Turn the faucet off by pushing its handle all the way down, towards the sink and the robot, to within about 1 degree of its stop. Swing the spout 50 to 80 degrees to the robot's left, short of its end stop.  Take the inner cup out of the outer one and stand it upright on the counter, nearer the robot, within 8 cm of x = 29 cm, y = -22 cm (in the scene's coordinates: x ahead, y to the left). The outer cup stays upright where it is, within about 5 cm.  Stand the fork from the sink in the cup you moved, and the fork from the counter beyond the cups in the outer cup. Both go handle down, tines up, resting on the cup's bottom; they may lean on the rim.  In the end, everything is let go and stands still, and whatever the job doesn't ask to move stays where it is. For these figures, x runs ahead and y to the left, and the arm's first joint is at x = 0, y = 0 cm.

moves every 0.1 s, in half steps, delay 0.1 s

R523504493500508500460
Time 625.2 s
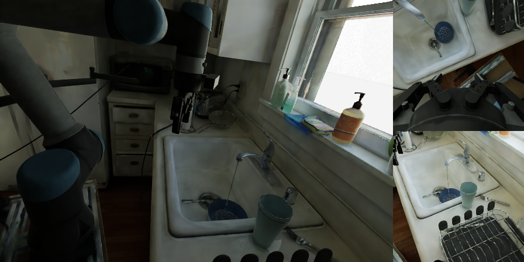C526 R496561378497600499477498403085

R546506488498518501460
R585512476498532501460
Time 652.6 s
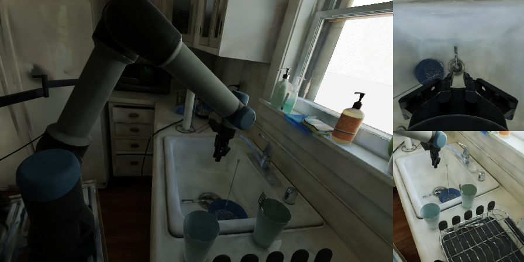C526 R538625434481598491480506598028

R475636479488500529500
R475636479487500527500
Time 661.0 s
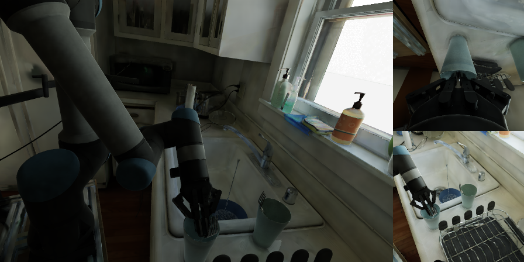C526 R518602326525568431594500534008

R500502500500500500520
R500500500500500500520
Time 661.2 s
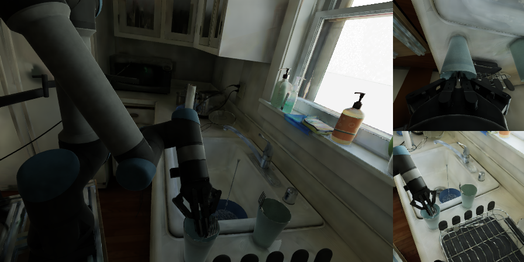C526 R518602326525568431594500534013

R500500500501500502510
R496488514
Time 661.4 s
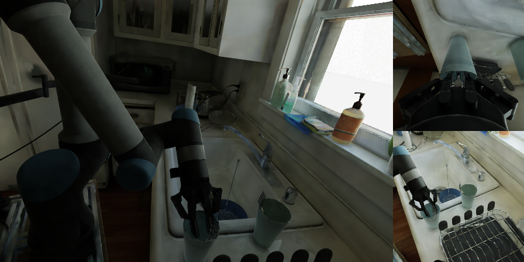C526 R518602326525568431594500534028

R491474526
R486456542
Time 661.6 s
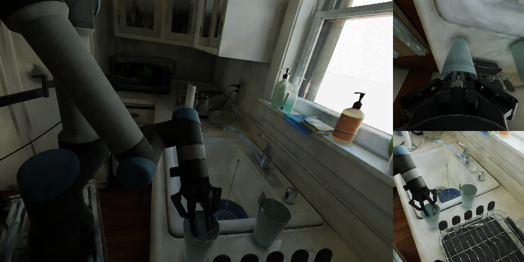C526 R517601327524569431594501534028

R484448549
R488454543
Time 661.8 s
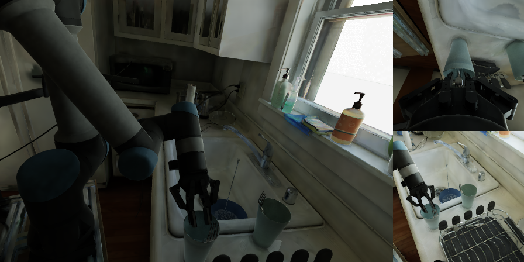C526 R516598331524569431594501534028

R491464532
R496482514
